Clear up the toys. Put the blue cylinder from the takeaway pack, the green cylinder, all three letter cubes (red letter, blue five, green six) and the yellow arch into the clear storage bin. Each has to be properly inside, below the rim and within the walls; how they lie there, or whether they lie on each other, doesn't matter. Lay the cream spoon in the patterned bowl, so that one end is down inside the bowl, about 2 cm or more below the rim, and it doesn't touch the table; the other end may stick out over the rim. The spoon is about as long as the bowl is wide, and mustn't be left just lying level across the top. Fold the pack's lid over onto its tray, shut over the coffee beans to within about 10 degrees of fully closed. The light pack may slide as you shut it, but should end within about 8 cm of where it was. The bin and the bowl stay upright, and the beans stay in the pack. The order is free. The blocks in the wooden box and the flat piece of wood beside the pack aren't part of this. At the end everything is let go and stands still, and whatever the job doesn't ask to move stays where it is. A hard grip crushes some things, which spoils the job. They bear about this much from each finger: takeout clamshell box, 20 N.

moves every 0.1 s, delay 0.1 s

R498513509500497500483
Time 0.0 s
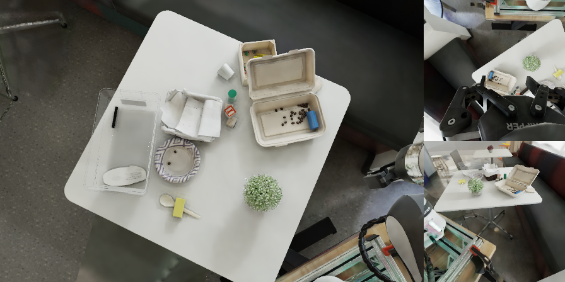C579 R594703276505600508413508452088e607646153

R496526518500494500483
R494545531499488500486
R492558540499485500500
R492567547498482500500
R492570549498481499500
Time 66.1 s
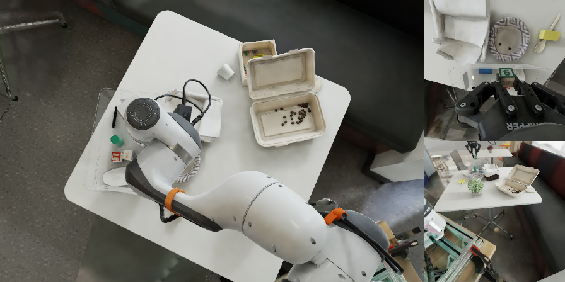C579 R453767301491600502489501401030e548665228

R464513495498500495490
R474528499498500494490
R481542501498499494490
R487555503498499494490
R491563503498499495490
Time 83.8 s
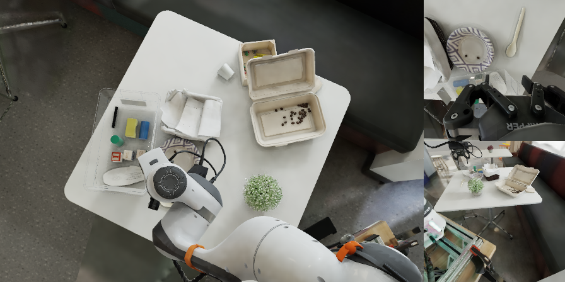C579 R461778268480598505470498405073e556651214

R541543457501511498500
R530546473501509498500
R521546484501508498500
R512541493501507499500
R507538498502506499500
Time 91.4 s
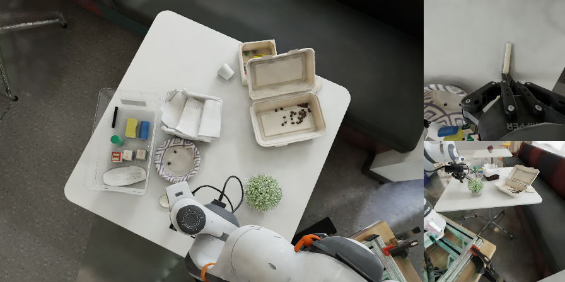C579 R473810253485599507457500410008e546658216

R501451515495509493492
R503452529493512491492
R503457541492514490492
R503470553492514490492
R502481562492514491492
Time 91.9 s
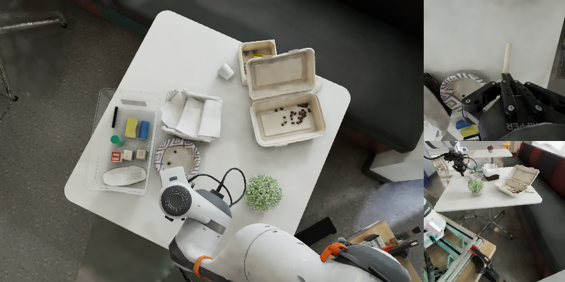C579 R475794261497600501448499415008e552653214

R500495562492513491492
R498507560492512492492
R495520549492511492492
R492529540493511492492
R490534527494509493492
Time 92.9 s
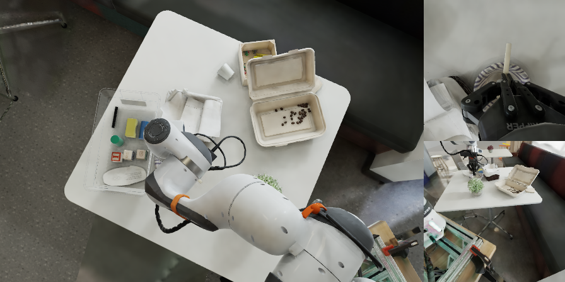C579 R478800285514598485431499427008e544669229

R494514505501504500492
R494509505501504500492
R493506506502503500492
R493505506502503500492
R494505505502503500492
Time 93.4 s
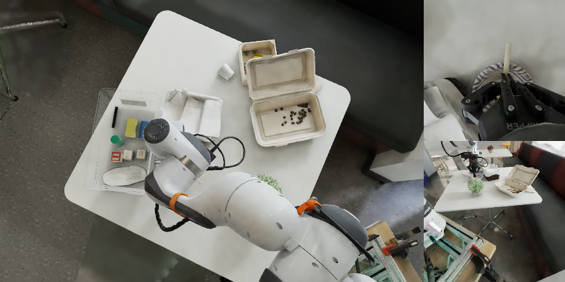C579 R478803285515598485431499428008e543671230

R495506505502503500492
R495506504
R496505503
R496503502
R497501501
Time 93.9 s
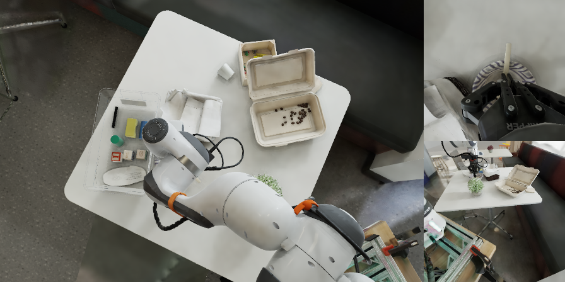C579 R477804286515598485429500429008e542672230

hold
hold
hold
hold
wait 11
R501499499499500500522
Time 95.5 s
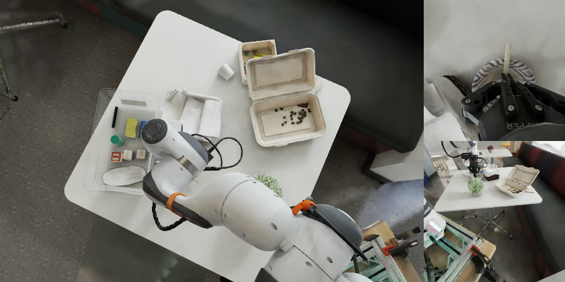C579 R476805287514598486429500430008e541673230

R501499499499500500522
R501498500499500500521
R501498500500500500512
R500483501
R499467502
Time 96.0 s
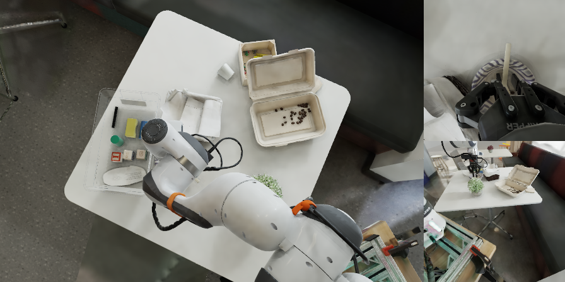C579 R476804287514598486429500430030e542672230

R502446507501504501500
R505431511502508501500
R516427523504511502500
R525430531505513502500
R539444542504514501500
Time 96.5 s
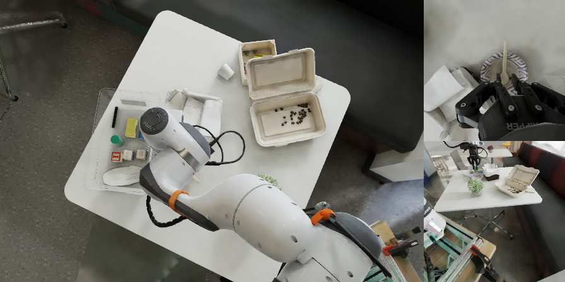C579 R476785293510599490425500434030e547665227

R547456549504514501500
R552470556503513501500
R554480559503512501500
R553488560502510501500
R551492563502508501500
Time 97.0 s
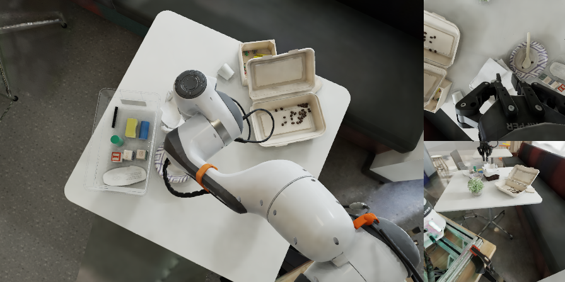C579 R494769314505600495414502448030e557659227

R549496566503507501500
R547501568503506501500
R546505571502505501500
R545508573502504501500
R545509574502504501500
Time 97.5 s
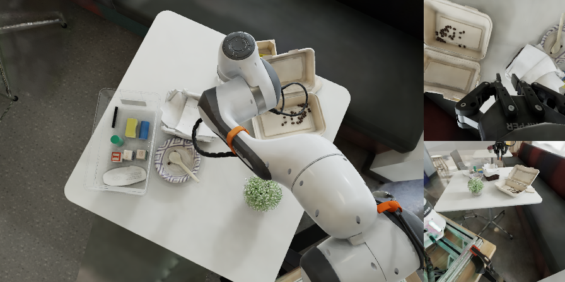C579 R516766337503600499409502458030e562662234

R546510574502504501500
R546510574501505501500
R546510574501505501500
R543511571502506501500
R539513568502506501500
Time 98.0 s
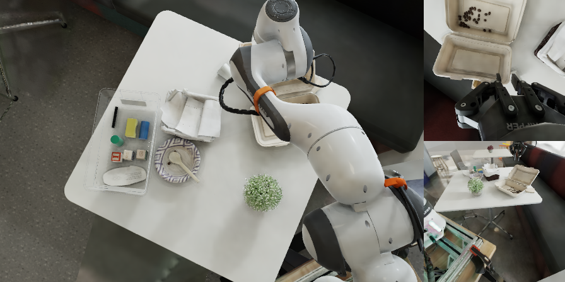C579 R536767362500600503406501466030e567673247

R532515559502506501500
R526515552503506501500
R517519542504507501500
R512521534504508501500
R504517522502507501500
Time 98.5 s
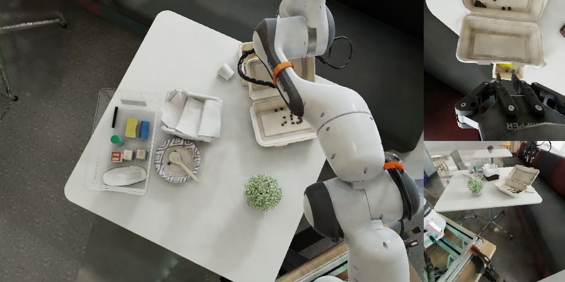C579 R550771381498600508403500475030e572688258

R499512515502505500500
R497507510
R497504507
R497504506
R498504505
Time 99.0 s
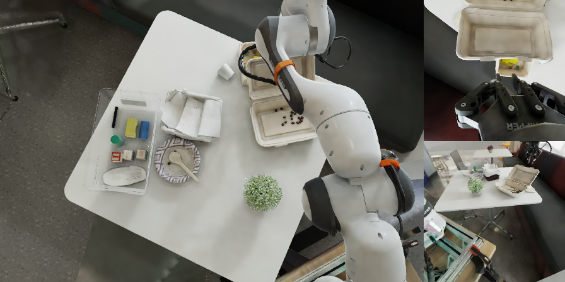C579 R551773384497599510402499480030e573694260

R498505504
R499504502
hold
hold
R500497498
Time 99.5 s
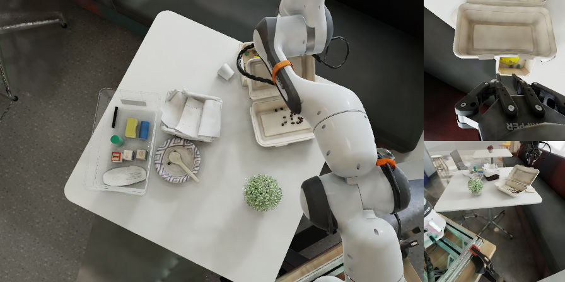C579 R550775386498599511402500481030e572697261

R500497498
R501498498
R501499498
hold
hold
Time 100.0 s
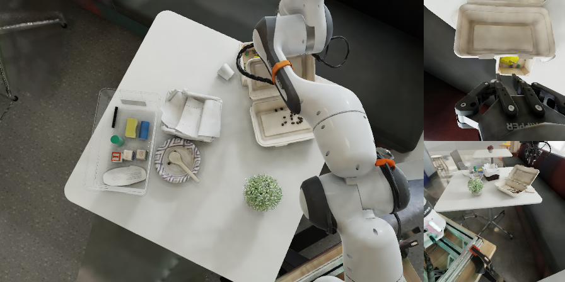C579 R550775386498599511402500481030e572697261

hold
R500513497
R501525496
R501535496
R500541499
R498539501
R498534501
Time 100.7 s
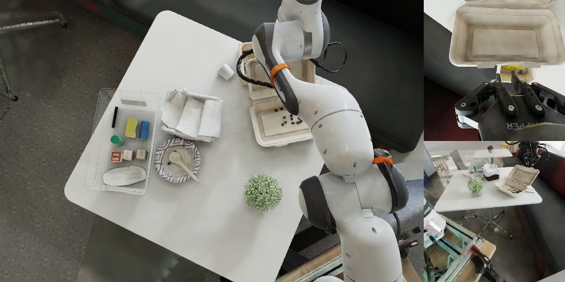C579 R551783384499600508402501481030e572698261

R497527502
R497521502
R497509498
R498500493
R499490489
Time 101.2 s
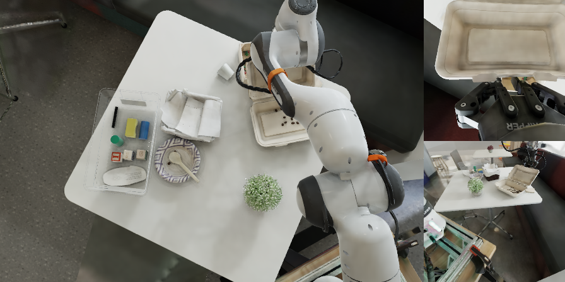C579 R552792383499600509402501481030e572700261

R500482484
R501475478
R502472474
R504471468
R505470463
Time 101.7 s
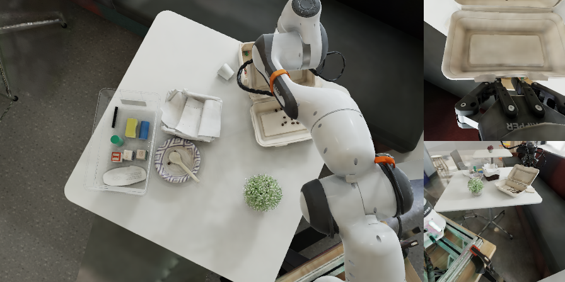C579 R552786380499600510402500482030e571691258

R506469457
R507468453
R508470448501497500500
R508473445501496500500
R509479441501496500500
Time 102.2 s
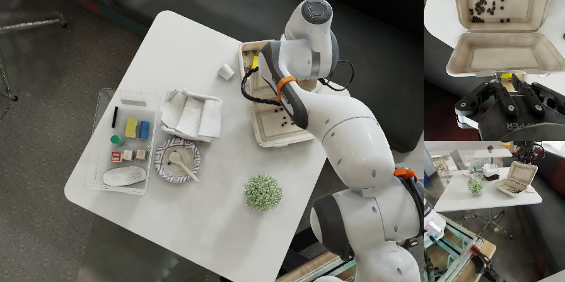C579 R554776368498600509401499484030e572674249

R510485439501496499500
R511493438502496499500
R510500437502496499500
R510508438502496499500
R509511440502496499500
